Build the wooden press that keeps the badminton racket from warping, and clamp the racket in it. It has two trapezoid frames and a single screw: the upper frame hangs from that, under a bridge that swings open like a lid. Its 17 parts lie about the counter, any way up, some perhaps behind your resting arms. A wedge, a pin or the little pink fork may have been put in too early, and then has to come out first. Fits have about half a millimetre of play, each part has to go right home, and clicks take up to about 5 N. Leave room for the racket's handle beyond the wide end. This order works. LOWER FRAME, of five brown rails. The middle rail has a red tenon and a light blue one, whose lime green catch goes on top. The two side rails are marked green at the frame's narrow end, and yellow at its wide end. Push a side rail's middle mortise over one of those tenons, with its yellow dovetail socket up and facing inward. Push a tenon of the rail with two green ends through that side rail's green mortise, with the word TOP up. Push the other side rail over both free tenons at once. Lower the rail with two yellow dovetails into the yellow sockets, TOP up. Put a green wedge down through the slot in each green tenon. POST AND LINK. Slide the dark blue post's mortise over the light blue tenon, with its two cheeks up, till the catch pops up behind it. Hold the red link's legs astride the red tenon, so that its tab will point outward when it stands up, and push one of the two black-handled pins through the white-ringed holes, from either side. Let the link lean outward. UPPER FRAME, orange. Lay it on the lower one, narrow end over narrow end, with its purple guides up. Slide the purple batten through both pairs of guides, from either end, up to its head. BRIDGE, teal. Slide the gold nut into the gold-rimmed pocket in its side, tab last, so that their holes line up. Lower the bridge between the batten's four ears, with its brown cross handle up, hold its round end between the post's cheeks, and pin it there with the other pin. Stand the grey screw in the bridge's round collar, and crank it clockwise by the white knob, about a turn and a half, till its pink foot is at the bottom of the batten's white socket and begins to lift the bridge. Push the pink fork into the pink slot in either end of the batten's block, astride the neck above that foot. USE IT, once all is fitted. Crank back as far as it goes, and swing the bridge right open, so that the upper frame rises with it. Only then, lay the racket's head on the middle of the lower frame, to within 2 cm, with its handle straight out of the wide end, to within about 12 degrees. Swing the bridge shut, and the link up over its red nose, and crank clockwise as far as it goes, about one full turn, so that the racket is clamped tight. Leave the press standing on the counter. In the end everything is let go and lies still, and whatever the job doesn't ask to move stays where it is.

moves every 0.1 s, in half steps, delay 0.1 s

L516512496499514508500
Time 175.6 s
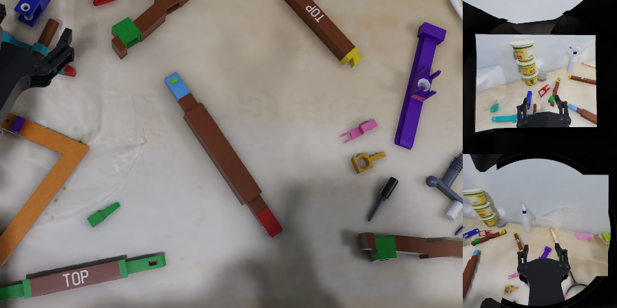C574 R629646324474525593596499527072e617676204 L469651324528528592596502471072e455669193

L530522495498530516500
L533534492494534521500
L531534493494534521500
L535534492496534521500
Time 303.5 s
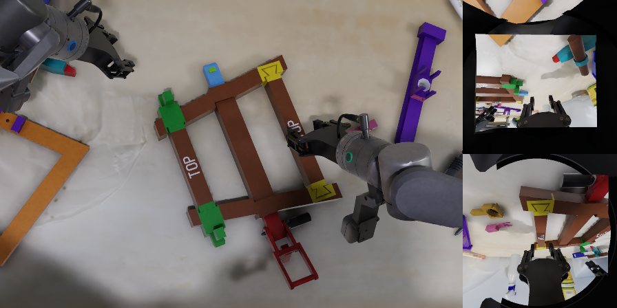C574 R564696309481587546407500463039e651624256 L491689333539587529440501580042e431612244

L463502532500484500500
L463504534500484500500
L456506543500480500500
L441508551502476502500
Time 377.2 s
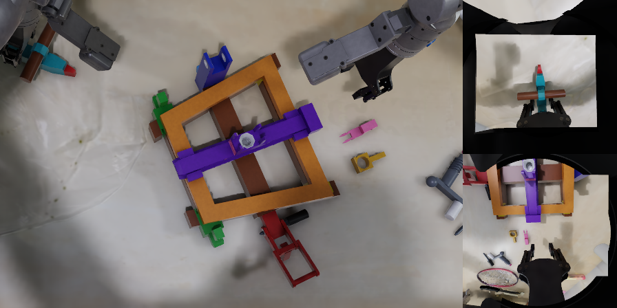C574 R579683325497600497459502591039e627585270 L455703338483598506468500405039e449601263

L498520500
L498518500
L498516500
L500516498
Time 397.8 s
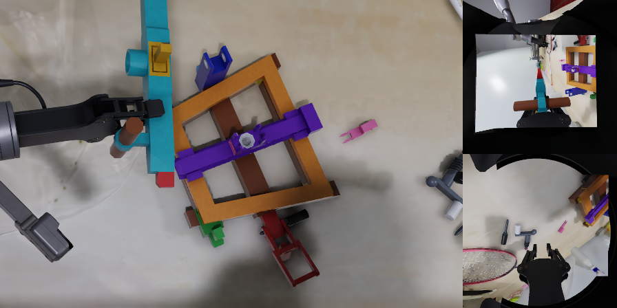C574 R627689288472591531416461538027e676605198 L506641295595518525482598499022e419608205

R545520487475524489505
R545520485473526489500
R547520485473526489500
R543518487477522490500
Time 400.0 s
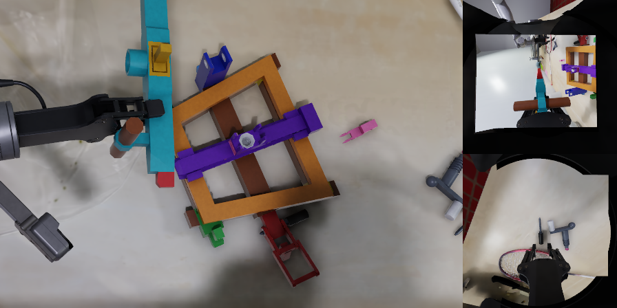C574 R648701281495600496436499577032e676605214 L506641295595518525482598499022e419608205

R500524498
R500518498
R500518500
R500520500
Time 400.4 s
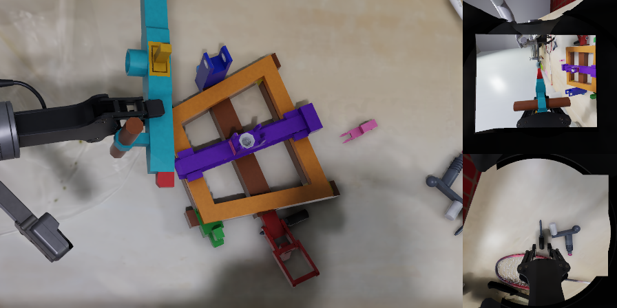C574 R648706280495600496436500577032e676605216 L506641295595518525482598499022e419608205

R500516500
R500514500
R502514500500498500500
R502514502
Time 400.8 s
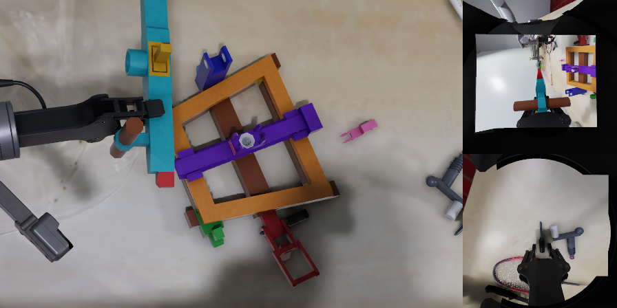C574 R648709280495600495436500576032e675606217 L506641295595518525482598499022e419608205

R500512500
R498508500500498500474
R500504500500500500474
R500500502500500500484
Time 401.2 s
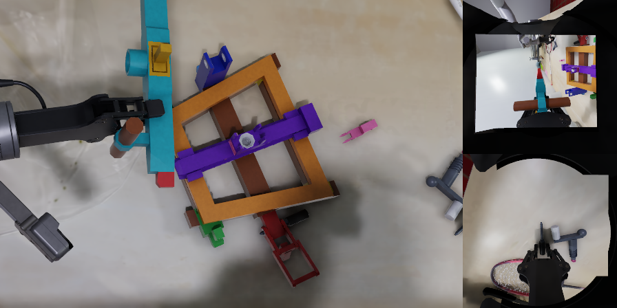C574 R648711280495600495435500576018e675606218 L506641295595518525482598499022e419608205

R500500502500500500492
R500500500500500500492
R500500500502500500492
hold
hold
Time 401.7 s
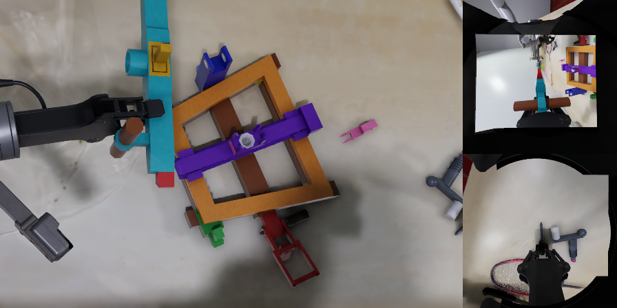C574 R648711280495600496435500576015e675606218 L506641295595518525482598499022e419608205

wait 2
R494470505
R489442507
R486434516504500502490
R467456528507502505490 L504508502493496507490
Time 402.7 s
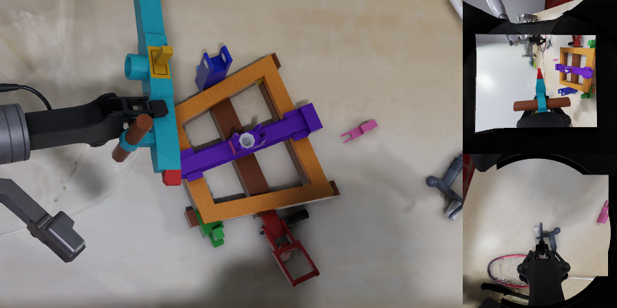C574 R637699287490599500437493578015e675605219 L507645296591529529473596487022e419608203

R432484541509504509490 L514516499486490518490
R459490527507500505490 L510508499493494511490
R459490527507500505490 L510506499493496509490
R448488536507504507490 L510514503487492513490
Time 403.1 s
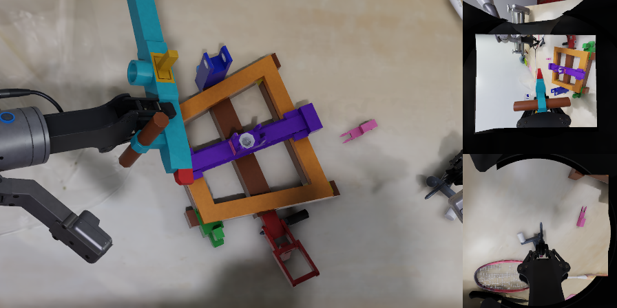C574 R627697293485599506440486579015e673605225 L509648296586541532465591476022e419608202

R434484541509504507490 L514516500486490518490
R461490526506502503490 L512506499491494511490
R458490525505500506490 L512506499491496509490
R445490534505504508490 L512514501487492513490
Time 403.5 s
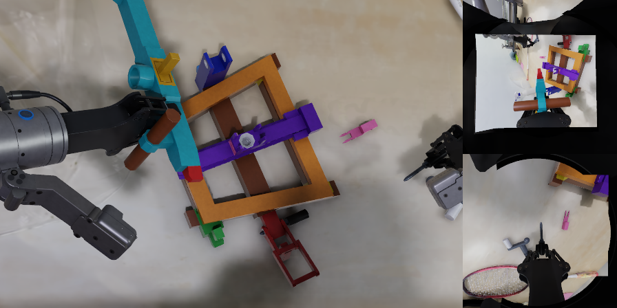C574 R617695300481598510442481579015e671605230 L510651297579552533459585466022e419608204

R434486541509504507490 L516516500486490518490
R460492524506502503490 L512508499493496511490
R458490523505502506490 L514508499493496509490
R445488532505504508490 L512514501487492513490
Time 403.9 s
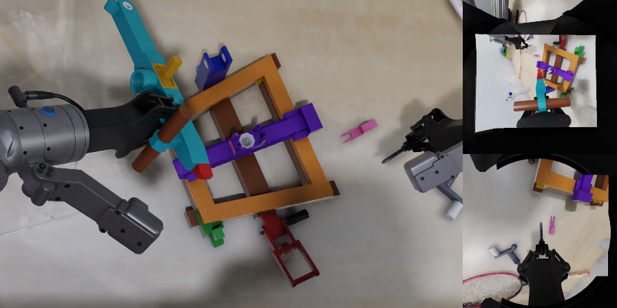C574 R608693306478596515446475580015e669605236 L511654297572561533454577456022e419607208

R434486541507502507490 L518514498488494517490
R461492526504502504490 L514506499493498511490
R461490526505502506490e486516522 L516508496493498511490
R447488534507504507490e481518528 L516514498492494517490
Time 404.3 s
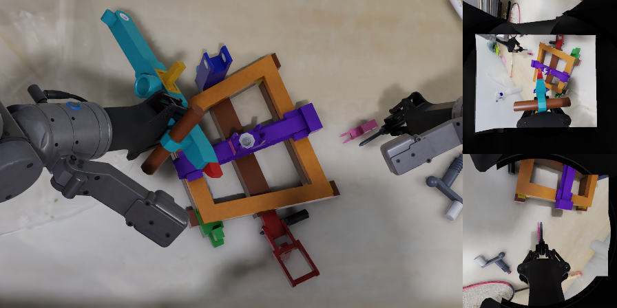C574 R598691312475595519448470580015e665605242 L513657297564570530450569447022e420606214

R434488537507504507490 L522514498490496519490
R458492523 L516506498493500511490
R459490527504502504490 L516508498495500511490
R448488536505504506490 L516514500494496517490
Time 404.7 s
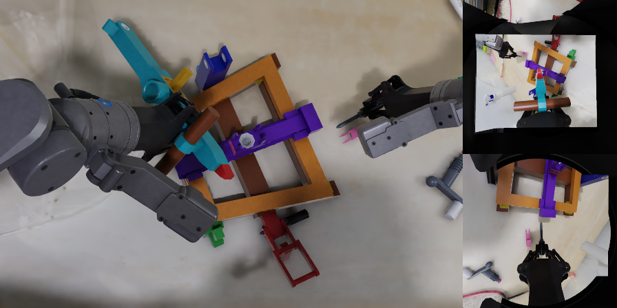C574 R588690318472593523452465580015e661608248 L516660297556578527445560442022e421605222

R432484539507504507490 L524514497492498519490
R460490524504502504490 L518506496495502511490
R458492523504502504490 L516506500497502512490e516502540
R447490534505504506490 L520512500496500519490e524500556
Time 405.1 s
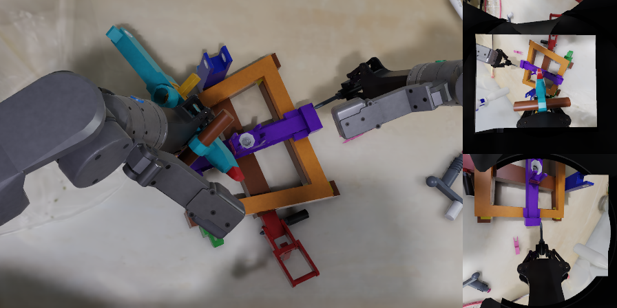C574 R579688324470591527455461580015e656609254 L519663296547585524440551438022e425603231

R432484539505504508490e461522534 L530514495494502519490
R459490527504502504490e476518519 L518508496495502513490
R458492523502502504490 L520508500497504512490
R449490532505504506490 L526512497498506518490
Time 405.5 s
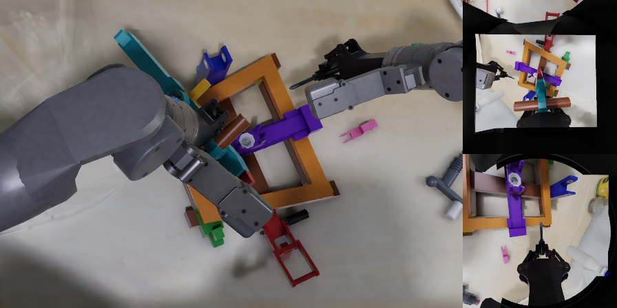C574 R569686330467589531458457580015e650612259 L523665295537591521434541437022e430602241

R434484539507504507490 L532514495498508522490
R458492525 L520506498500504514490
R458492525502504504490 L524506497500506514490e540462540
R447490534504506504490 L532512495500510520490e558452552
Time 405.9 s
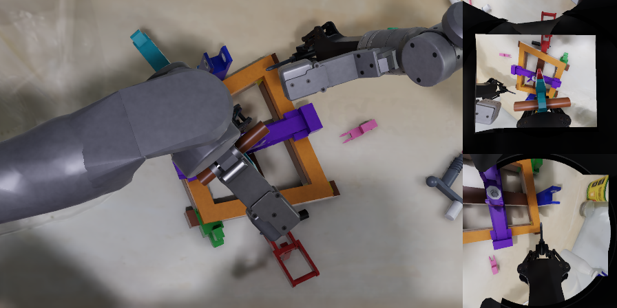C574 R559684336466587534461454580015e643613264 L528667294527595518428532439022e438598252

R435488535505504506490 L538510494501514524490
R452514521 L543514489501516528490
R469540511502502504490 L553516488501520530490
R484534502e486530501 L537510492500514520490e582446533
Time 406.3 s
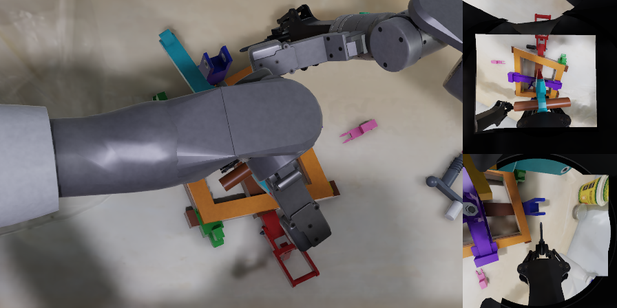C574 R549685342464585538465450579015e636615268 L536670292512598515418518446022e451590262

R496516498 L530508497502512518490e579442522
L526508503504512522490
L534512494502512520490
L520508498501508514490e561464506
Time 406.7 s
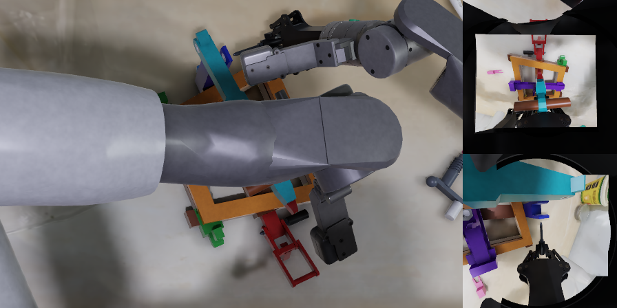C574 R548688342464585538465450579015e635618268 L544672290500599515411507454022e468582268

L510512499501504508490e544462497
L503514508503502506490
L502516504
L502514502500502504490e526480497
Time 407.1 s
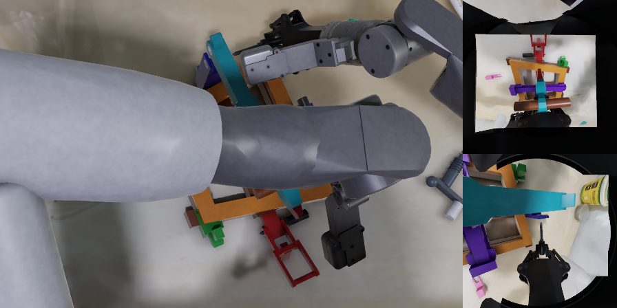C574 R548688342464585538465450579015e635618268 L546675290495599515410502457022e476578269

L502514502e529474493
L501510506504502504490
L500512504502502504490
L500512502
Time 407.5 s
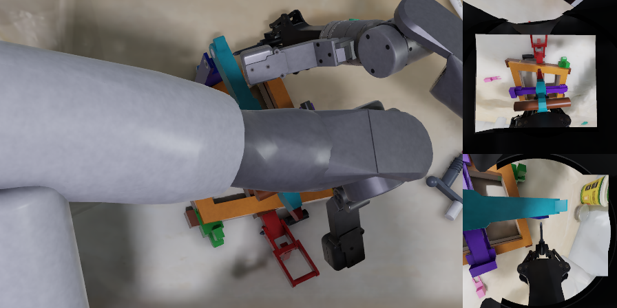C574 R548688342464585538465450579015e635618268 L547677290494599515409501458022e480575269

L500508502
Le512488497
Le510488495
L497498506
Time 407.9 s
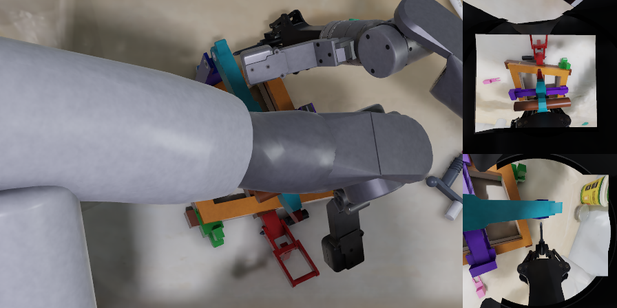C574 R548688342464585538465450579015e635618268 L548679289494599515409500458022e482575269

L498500504
hold
hold
hold
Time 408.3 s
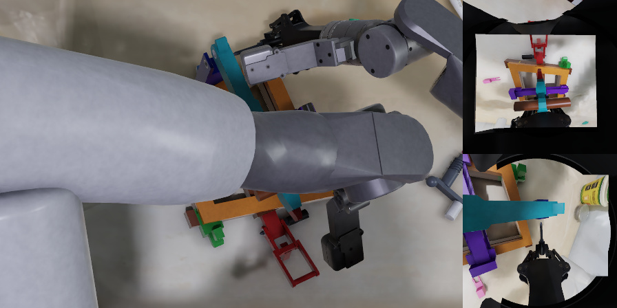C574 R548688342464585538465450579015e635618268 L547678290493599515409500459022e482574268

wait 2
L498506500502502498490
L498512498
L497520494
L500524496
L500516496
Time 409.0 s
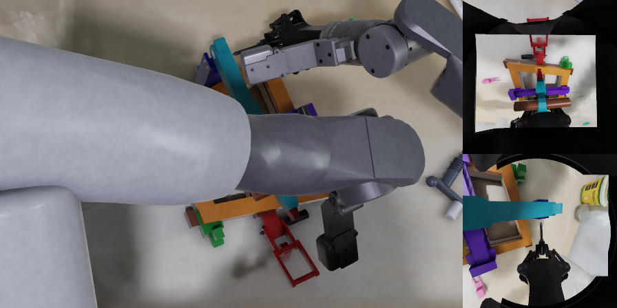C574 R548688342464585538465450579015e635618268 L547681290494598517409502459022e482575269

L500514496
L500514498
L500516498
L500516498500502500490
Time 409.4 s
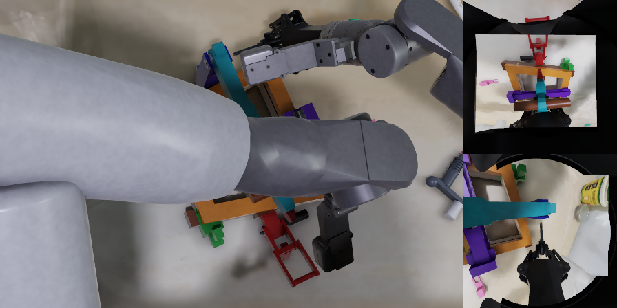C574 R548688342464585538465450579015e635618268 L547684290494598516409501459022e483576270

L500516498498504502490
L500518496496504504490
L500512498
L500504498
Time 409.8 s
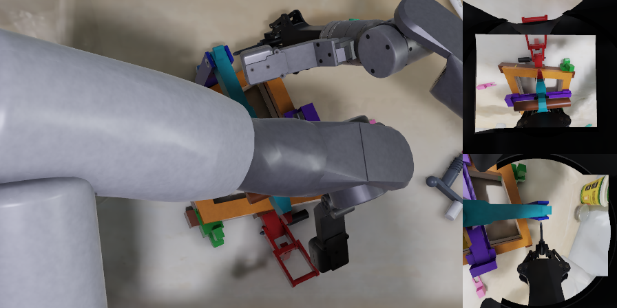C574 R548688342464585538465450579015e635618268 L547686289493599516408499461022e484578270

hold
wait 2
R498500498498500498490 L500500500
R496500496498500496490 L500502502
R492498497
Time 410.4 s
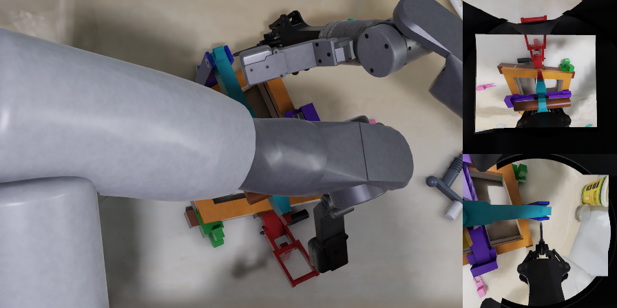C574 R548688341464586537465451580015e634618268 L547687289493599515408499461022e485578271

R489500495
R494500497
R493500495
R491500495
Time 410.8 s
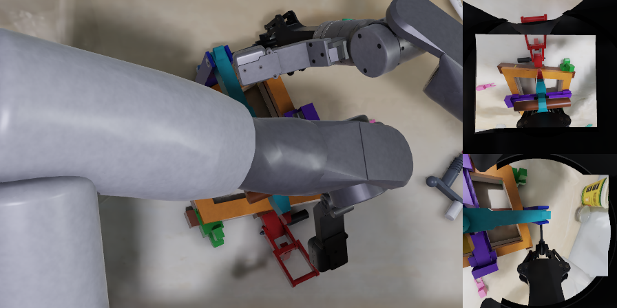C574 R546688341465586537465451580015e633618269 L547687290493599515408499461022e485578271

R491500495
R491500495
R487500493
R487502493
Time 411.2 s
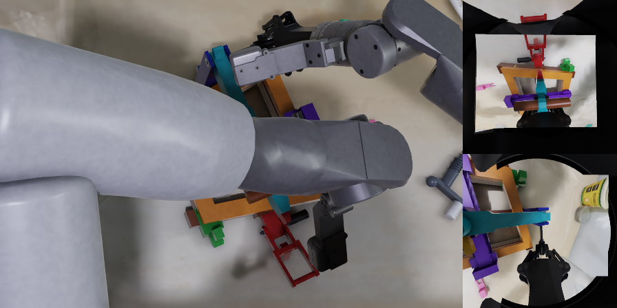C574 R545688340465586537465451580015e632618269 L546687290492599515408499461022e485578271

R491502493
R495502494
R495502494
R495502494
R495502494
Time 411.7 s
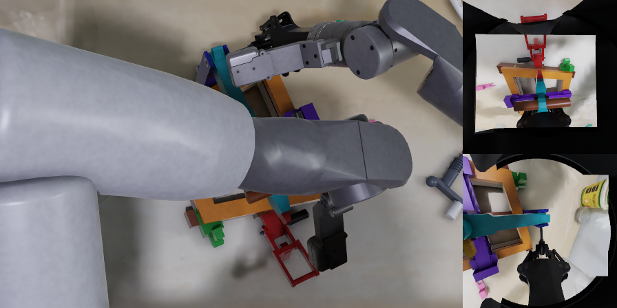C574 R544688340465586537465451580015e632618269 L546687290492599515408499461022e485578271

hold
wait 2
R491502495
R483502492
R477502490
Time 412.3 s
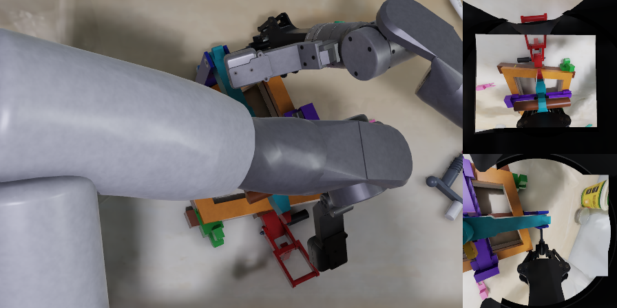C574 R543688339465586537465451580015e631618269 L547687290493599515408499461022e485578271

R481500492
R492500497
R492500497
R490500497
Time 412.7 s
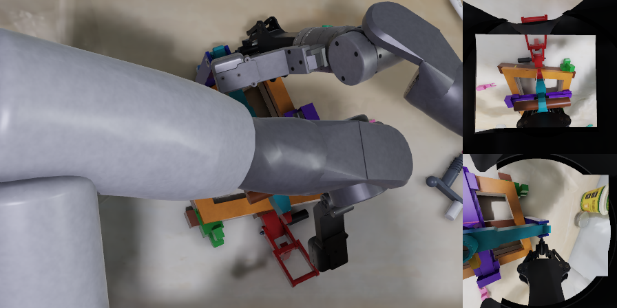C574 R539688338465586537464451580015e629618270 L547687290493599515408499461022e485578271

R490500497
R492500497
R492500497502502502490
R492500497
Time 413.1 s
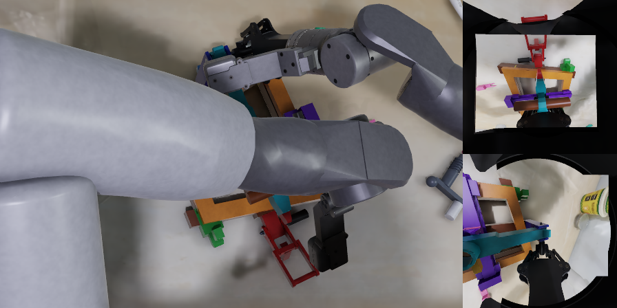C574 R537688337465586537465451580015e628619271 L547687290493599515408499461022e485578271

R494500499
R494500499
R496500498
R496500498
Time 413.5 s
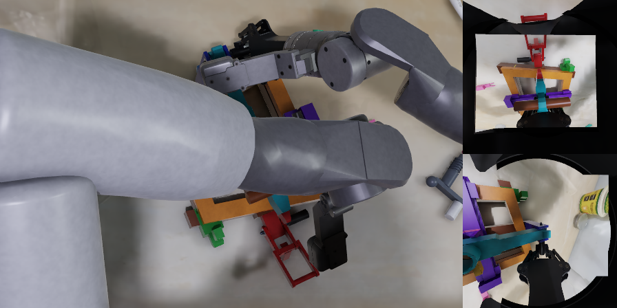C574 R536688336465586538466450580015e628619271 L546687290492599515408499461022e485578271

R496500498
R496500498
R496500498
R496500498
R496500498
R496500498
R496500498
R496500498
R496500498
R496500498
R498500498500500500515
R500500500500500500515
R502500500500500500512
R507498505
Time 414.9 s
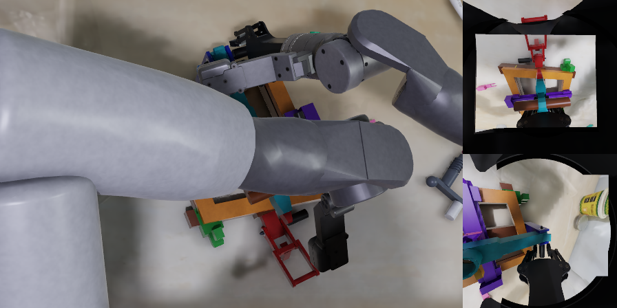C574 R535688336464586537465451580027e627619271 L547687290493599515408499462022e485578271

R512480503 L496506500504500502490
R514464500 L496510500506500503490
R514456502 L496512498506500503490
R512466503 L498508498
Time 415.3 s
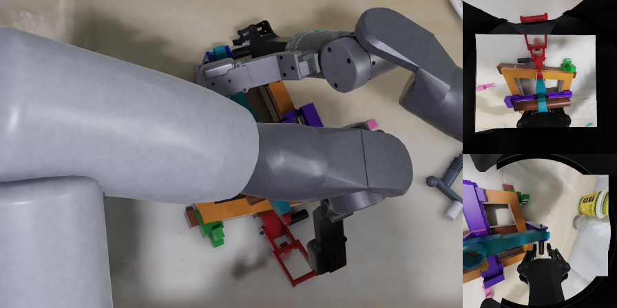C574 R536684334464586537465451580028e629617271 L547688290492598518408500462022e486578271

R512474503 L498508498504500502490
R510476503 L498508500
R509478505 L496508500504500504490
R509480505 L496508500
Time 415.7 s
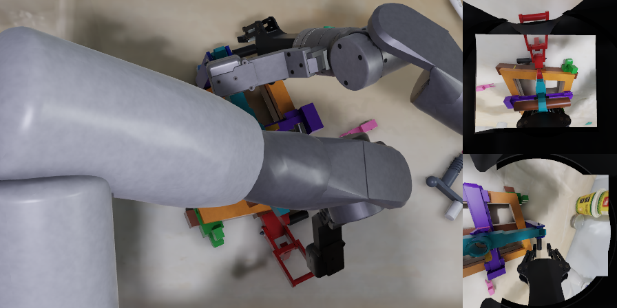C574 R537680334464586537465451580028e630615270 L547689289491597521408500462022e487579271

R511482505 L498506498e499514506
R511482505 L498506500502500502490e495516507
R511482505 L498506498
R509486505 L498504498
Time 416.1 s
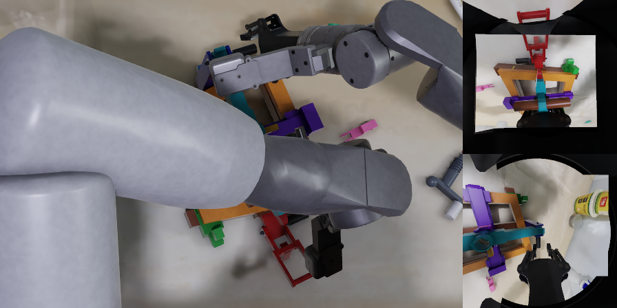C574 R537677333464586537465451580028e631614270 L547690290490597523408500462022e487580272

R509490507 L498504498
R507494507 L498502498
R507496507
R507496505
R507496505
R507496505
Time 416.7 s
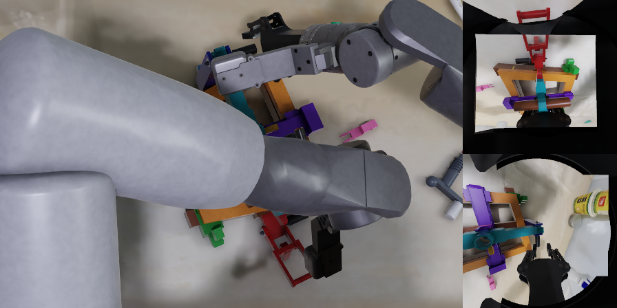C574 R538676333464586538465451580028e631613270 L547690290490597523408500462022e487581272

R502498504
hold
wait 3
L500502498502500500515
L500500498502500500515
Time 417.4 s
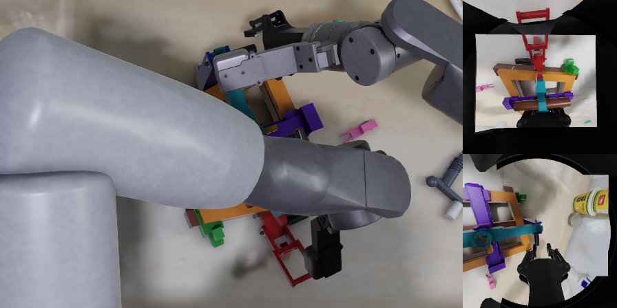C574 R538676334465586538466450580028e632613270 L547691289490597523408500462023e488581272

L500500500500500500512
hold
L498500504
hold
